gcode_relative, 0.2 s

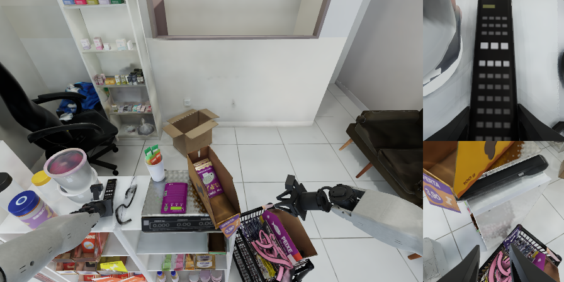R 565 -179 190, 36 68 -64, 89 -46 1, 29. L 663 536 4, 69 13 -71, 19 -98 0, 44. Base. Camera 156 60 852, 74 0 -67, 1 -100 0

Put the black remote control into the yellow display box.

T1 G91 G1 X0.0 Y0.0 Z0.0 A0.0 B0.0 C0.0 S30.3
T2 G91 G1 X-9.1 Y-20.7 Z17.5 A-0.5 B-0.2 C-2.1 S0.0
